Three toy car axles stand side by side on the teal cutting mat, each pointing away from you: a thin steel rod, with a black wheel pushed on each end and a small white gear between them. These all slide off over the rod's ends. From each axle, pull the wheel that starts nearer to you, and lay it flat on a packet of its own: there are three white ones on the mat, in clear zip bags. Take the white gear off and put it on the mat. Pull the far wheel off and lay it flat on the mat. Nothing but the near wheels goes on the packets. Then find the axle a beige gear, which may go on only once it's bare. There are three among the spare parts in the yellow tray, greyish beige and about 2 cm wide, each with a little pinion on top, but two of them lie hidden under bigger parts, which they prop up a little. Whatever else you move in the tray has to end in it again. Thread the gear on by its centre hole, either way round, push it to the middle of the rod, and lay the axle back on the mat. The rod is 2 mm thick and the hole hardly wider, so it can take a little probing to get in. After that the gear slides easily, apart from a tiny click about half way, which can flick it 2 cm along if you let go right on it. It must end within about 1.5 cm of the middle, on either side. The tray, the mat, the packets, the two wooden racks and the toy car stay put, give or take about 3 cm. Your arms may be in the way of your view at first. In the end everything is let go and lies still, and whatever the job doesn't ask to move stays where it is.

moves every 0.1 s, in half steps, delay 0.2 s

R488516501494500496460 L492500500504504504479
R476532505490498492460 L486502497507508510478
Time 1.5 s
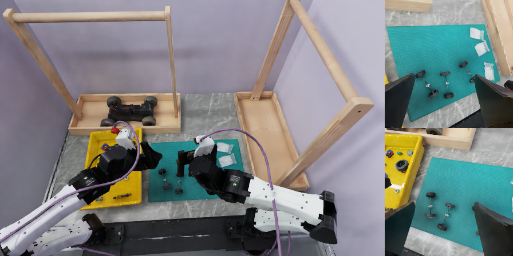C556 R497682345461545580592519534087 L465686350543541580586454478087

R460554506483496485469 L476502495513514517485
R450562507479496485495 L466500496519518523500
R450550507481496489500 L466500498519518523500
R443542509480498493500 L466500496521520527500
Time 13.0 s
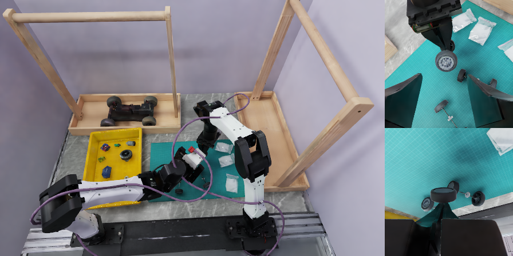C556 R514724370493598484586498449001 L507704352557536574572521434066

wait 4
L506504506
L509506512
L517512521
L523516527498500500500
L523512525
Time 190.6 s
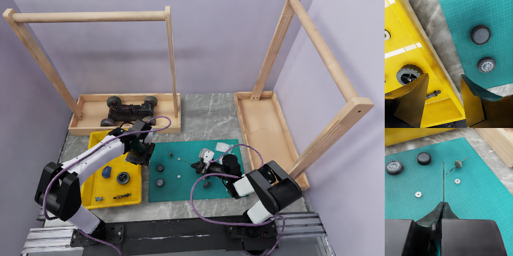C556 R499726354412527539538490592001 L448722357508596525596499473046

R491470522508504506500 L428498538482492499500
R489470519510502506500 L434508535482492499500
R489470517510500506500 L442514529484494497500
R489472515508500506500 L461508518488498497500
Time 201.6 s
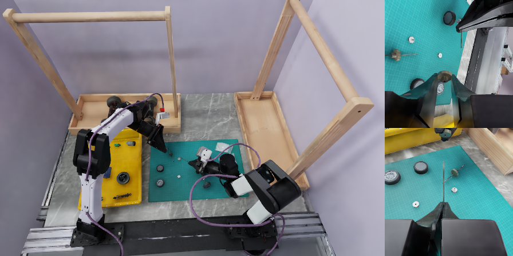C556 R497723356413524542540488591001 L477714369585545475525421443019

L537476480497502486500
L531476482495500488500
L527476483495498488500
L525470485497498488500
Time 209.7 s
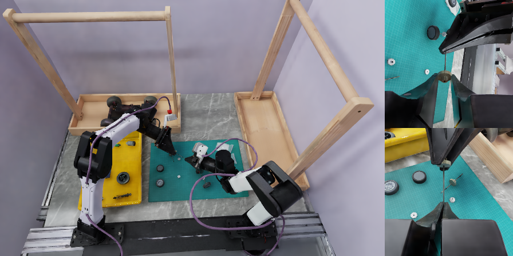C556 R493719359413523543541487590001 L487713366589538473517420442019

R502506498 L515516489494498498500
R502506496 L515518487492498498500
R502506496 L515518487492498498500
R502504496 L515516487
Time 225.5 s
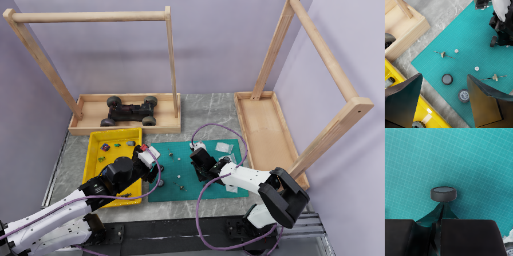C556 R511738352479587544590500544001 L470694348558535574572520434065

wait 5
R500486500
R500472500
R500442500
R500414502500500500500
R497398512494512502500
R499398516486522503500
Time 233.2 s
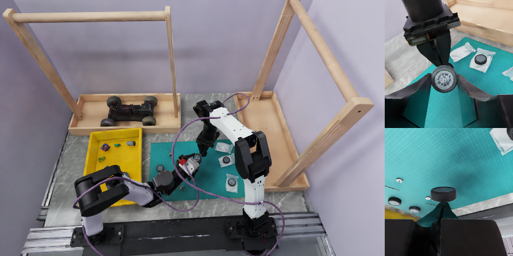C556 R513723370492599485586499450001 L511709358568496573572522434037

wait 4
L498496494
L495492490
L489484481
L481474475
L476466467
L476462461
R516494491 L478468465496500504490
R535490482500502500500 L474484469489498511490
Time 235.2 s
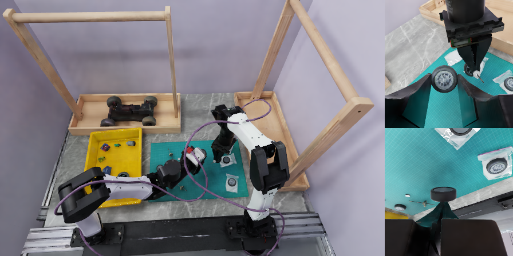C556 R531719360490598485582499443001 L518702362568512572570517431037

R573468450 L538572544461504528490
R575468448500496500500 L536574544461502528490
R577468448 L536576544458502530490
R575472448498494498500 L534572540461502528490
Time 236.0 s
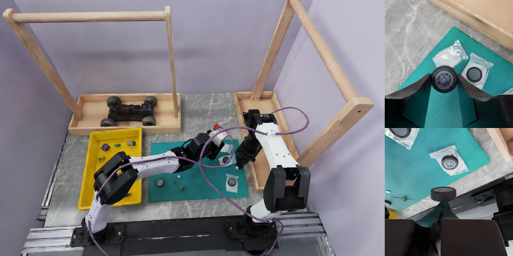C556 R551712350488598487579501439001 L536716379565543562566508425037

R505496488498494498499 L518572531460502530490
R505496488498494498499 L507560516467502526490
R504494492 L496564506469502524490
R504494494 L484568497471500525490
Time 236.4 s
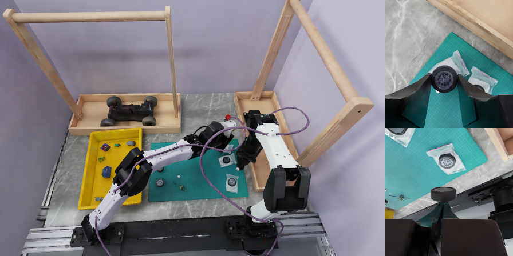C556 R551712349488598486580501441001 L545722389563554556565503424037

R504496496 L488550499477500519490
L486550497481500515490
L478550493483498515490
L482538495487498511490
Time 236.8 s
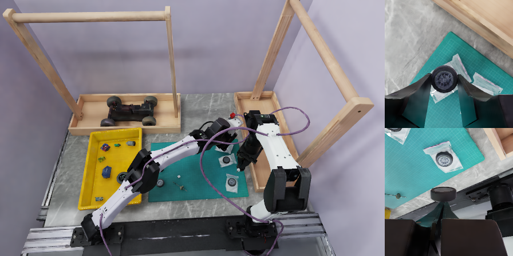C556 R552711348489598485582500442001 L547729390560563550564501423037

L484532497490498509490
L484528497492498508490
L484522497492498506490
L484522499494498506490
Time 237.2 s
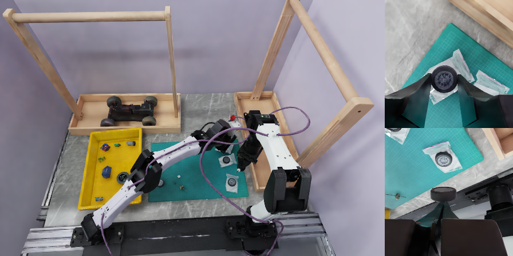C556 R552711348490598485582500442001 L546734389558566548564500423037

L486526499494498506490
L486530499494498506490
L486532499494498506490
L486526499494498504490
L486520499496498504490
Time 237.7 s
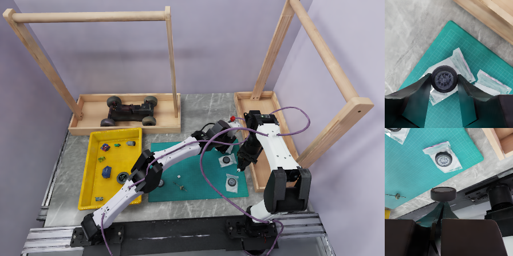C556 R552711348490598485582500442001 L546735389557567548564500423037

L486518499496498504490
L484520499494498504490
L484518497494498506490
L484516499496498504490
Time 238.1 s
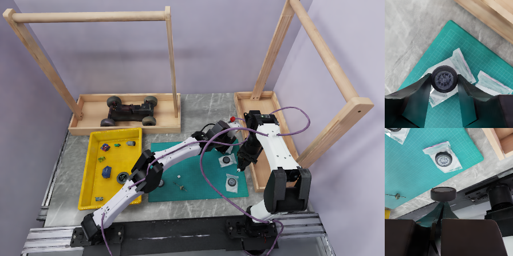C556 R552711348490598485582500442001 L546736389558566548564500423037

L488512497496498504518
L492510496496500504518
L500494498500500500515
L502492494
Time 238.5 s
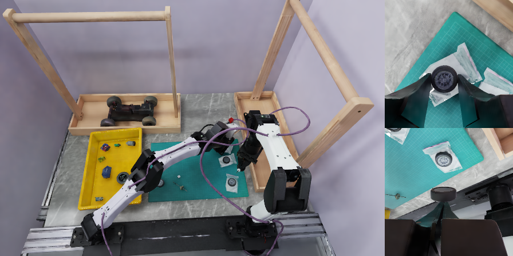C556 R552711348490598485582500442001 L544739390556568547565500424053

L502494494
L502494494
L502494494
L502494494
L500494496
L500494498
L498494498
L498494498
L498494500
L498494498
L498494498
L498494500
L500496500
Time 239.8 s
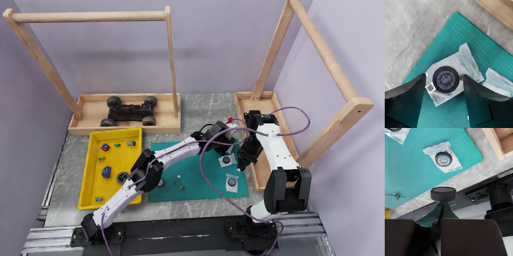C556 R552711348490598485582500442001 L544739390556568547565500424054

L502494502
L504494502
L502494502
L502494502
L502496502
L502496502
L502496502
L502496502
L502496502
L502496502
L502496500
L502496500
L502496502
hold
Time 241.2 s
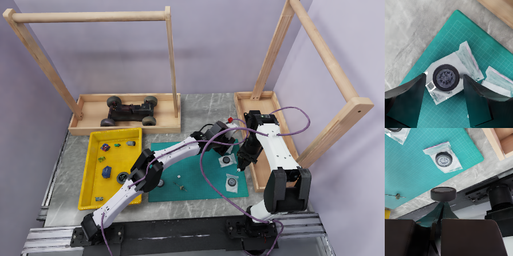C556 R552711348490598486582500442001 L543739390556569547565500424054

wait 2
L502490500
L502478500
L498448496
L492420492502500498500
L477404475510498497500
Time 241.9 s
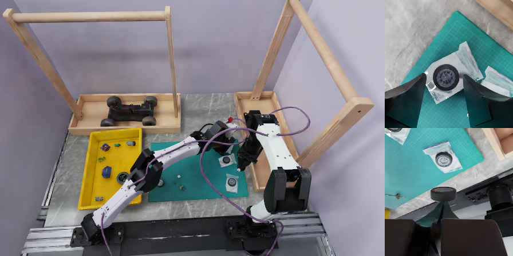C556 R552711348490598486582500442001 L543738389555569547565500424054

L464400460516498493500
L455418448518496493500
L460432452525496489500
L462450460527494489500
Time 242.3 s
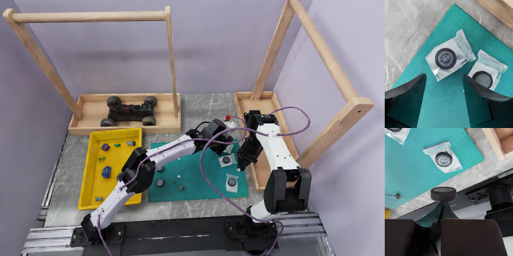C556 R552711348490598486582500442001 L536725382556568547564500423054

L456464464526492491500
R486504509 L456460466526490491488
R471508517 L456452468529490489488
R465510520500498500499 L465454474526490491491
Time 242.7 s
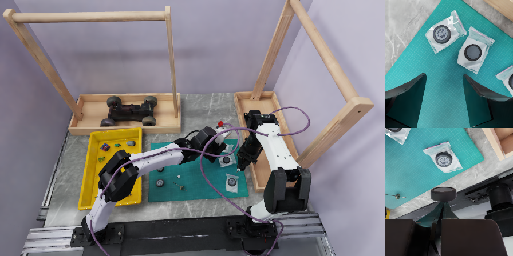C556 R552711348490598486582500442001 L528719372557562553565505424051

R446514531 L465456476526492491500
R434514541502498500499 L467462478524492493500
R428516544 L461474478522492497500
R421518548504500500499 L463474478520490497500
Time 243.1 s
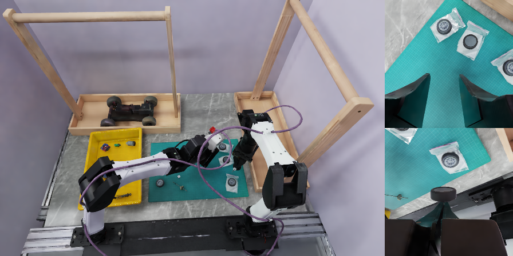C556 R545713351491598484583499445001 L522712364560554560566509426042

R419520548 L463472478520490497500
R424518546504502502499 L465476478518490497500
R421520548 L463478478518490497500
R419520548502502502499 L463478478518490497500
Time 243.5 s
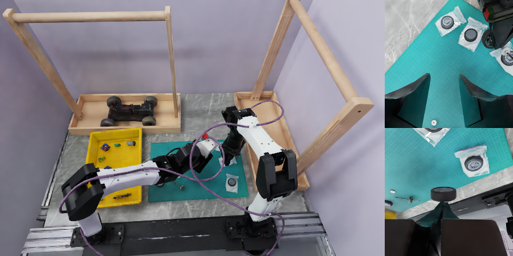C556 R534717358492598484585498447001 L516707358560548564568512427042

R422518544 L463482478518490499500
R420518542502500502499 L470494490518490499500
R428516536 L478504501516490501500
R434514533500500502499 L483516511514490501500
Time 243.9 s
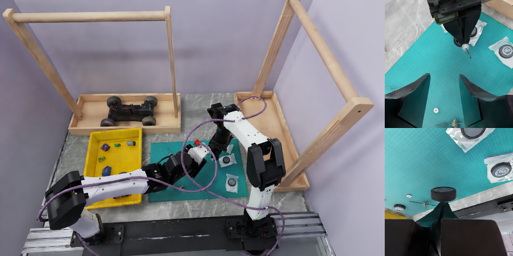C556 R523721365493599485586499449001 L510702352561541568569515429042

R443512527 L485518511512492503500
R461506514 L495520518510494503500
R478502503 L505518524510494501500
R488498497 L511520529508494500500
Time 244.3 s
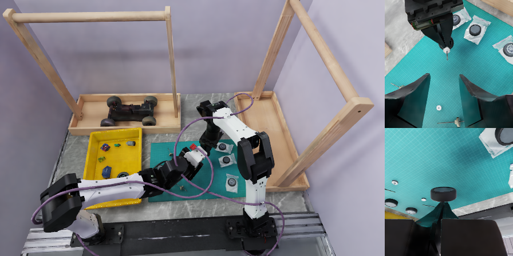C556 R515723370493599486586499450001 L508704352559539570570518431042

R490496496 L511530529506494502500
R490496496 L509542526502494506500
R490498496 L505544528502494508500
R492498496 L504540530502494508500
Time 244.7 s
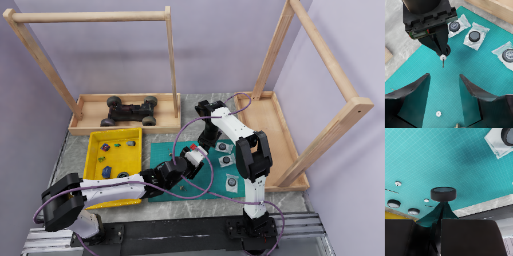C556 R515723370493599486586499449001 L510703353561535571570518431042

R494500494 L504536532502494506500
R496500494 L505532528502494506500
R500500496 L505526522502496504500
L505520520
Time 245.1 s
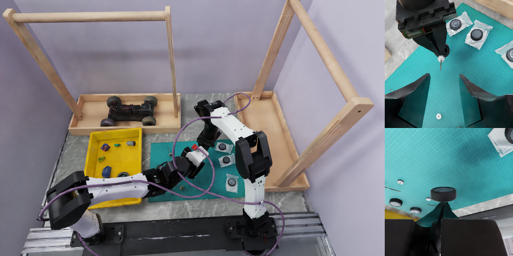C556 R513723370492599486586500449001 L510706355560536572571519432042

L505518518
L503520518500496504500
L503522518500496504500
L503520516
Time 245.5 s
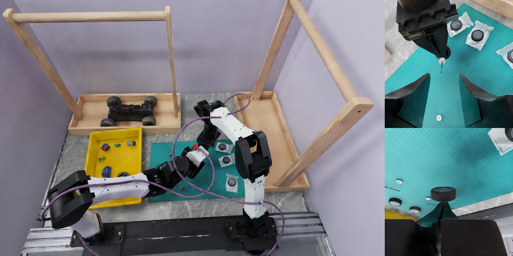C556 R513723370492598485586499449001 L511707355560535572571519432042

L503506512
L506492506
L506482506
L504484504
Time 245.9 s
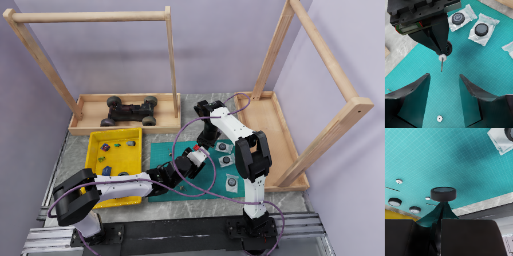C556 R514723370492598485586499449001 L510711357558538572571520432042

L500492502
hold
hold
hold
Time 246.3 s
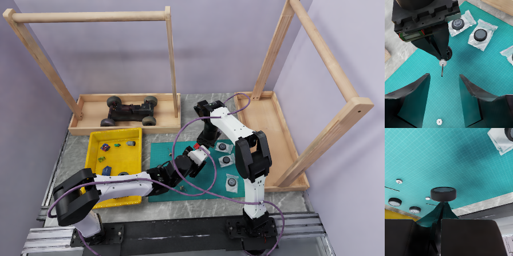C556 R514723370492598485586499449001 L511709357558536573571520433042

L502506506
L505510512
L511518521
L515524527
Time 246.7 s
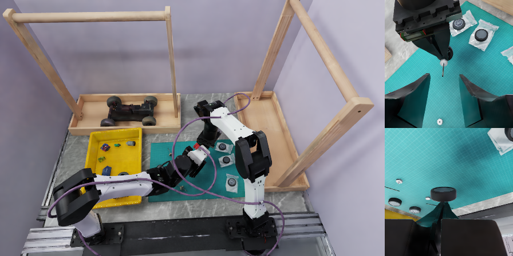C556 R513723370492598485586499449001 L511709358558536573572520433042

L515522521
L517518515
L517512511500506498500
L520510509500506496500
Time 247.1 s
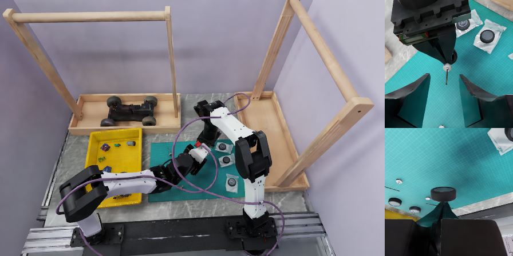C556 R513723370492598485586499449001 L512712362556537574573521435042

L518514509500506498500
L518514509498506498500
L518512507498508498500
L516512507498506498500
